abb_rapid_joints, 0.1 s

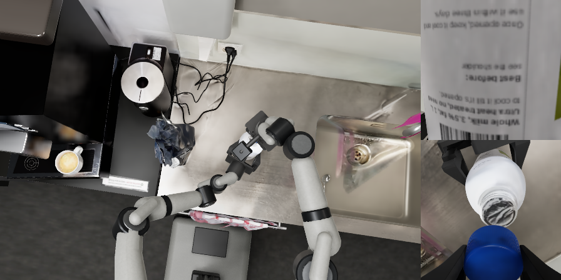R joints -93 19 -72 -48 7 -29 -88, 546 -85 470, 0 2 -100, 65 76 1, 37. L joints -63 17 -99 -82 -104 29 -40, 545 -77 291, 90 -37 -23, 38 93 -1, 73. Camera 350 40 1465, 16 2 -99, 15 -99 0
T_ROB_R: MoveAbsJ [-92.9,18.7,-71.9,-47.5,7.0,-29.4,-87.8], vmax, fine, tool0;
T_ROB_R: g_MoveTo 37.4;
T_ROB_L: MoveAbsJ [-63.0,16.8,-98.7,-81.7,-104.3,28.9,-40.1], vmax, fine, tool0;
T_ROB_L: g_MoveTo 73.4;

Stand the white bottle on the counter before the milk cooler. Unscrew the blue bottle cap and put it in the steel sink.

T_ROB_R: MoveAbsJ [-96.2,19.4,-76.7,-46.2,11.3,-24.8,-87.3], vmax, fine, tool0;
T_ROB_R: g_MoveTo 19.5;
T_ROB_L: MoveAbsJ [-65.7,18.2,-98.5,-84.5,-103.7,28.5,-40.7], vmax, fine, tool0;
T_ROB_L: g_MoveTo 57.8;
